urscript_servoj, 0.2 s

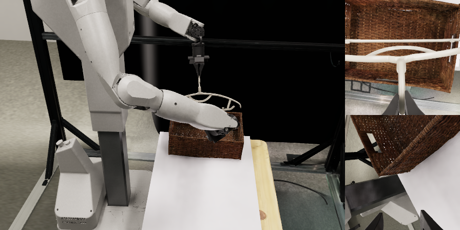R joints -23 -30 42 57 -3 -47 82, 475 -181 252, -38 63 -67, 52 -46 -72, 34. L joints 17 44 -48 -107 -20 42 64, 442 113 386, 6 -31 -95, -100 -4 -5, 5. Torso joints -30. Base. Camera 392 -1547 1277, -4 82 -56, 100 5 0
servoj([-0.4071, -0.5275, 0.7311, 0.9917, -0.0551, -0.8130, 1.4329]) # right
rq_move(159) # right
servoj([0.3036, 0.7607, -0.8316, -1.8603, -0.3488, 0.7354, 1.1098]) # left
rq_move(240) # left
set_torso([-0.030])
set_base([0.000, 0.000, 0.0000])

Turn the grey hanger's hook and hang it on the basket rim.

servoj([-0.4076, -0.5285, 0.7362, 0.9917, -0.0625, -0.8130, 1.4295]) # right
rq_move(158) # right
servoj([0.3627, 0.7715, -0.8665, -1.8302, -0.4492, 0.7397, 1.2215]) # left
rq_move(255) # left
